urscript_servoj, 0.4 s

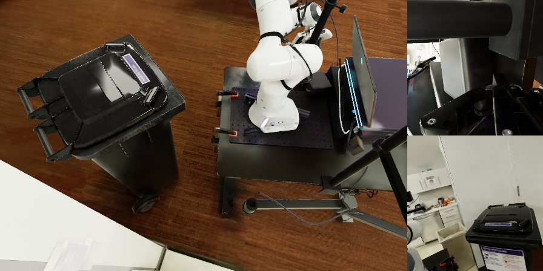R joints -76 68 -43 -99 10 89 50, -257 -285 19, 1 93 -36, 0 -36 -93, 0. Camera 229 645 1049, 3 -46 -89, -100 -6 -1
servoj([-1.3237, 1.1906, -0.7523, -1.7206, 0.1669, 1.5525, 0.8755])
rq_move(255)

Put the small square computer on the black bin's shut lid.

servoj([-1.2838, 1.1284, -0.7824, -1.8433, 0.1417, 1.6088, 0.8546])
rq_move(254)
